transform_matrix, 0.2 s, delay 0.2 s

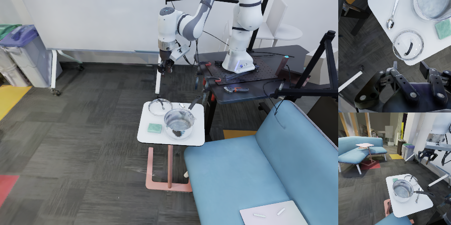R 503 131 275, 1 -6 -100, 74 68 -4, 50. Camera 662 1035 873, -13 -69 -71, -98 19 0
matrix: -0.677 0.736 0.008 0.503 0.734 0.676 -0.065 0.131 -0.053 -0.038 -0.998 0.275; gripper: 0.050

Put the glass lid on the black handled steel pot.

matrix: -0.548 0.837 0.002 0.528 0.836 0.547 -0.042 0.133 -0.037 -0.021 -0.999 0.213
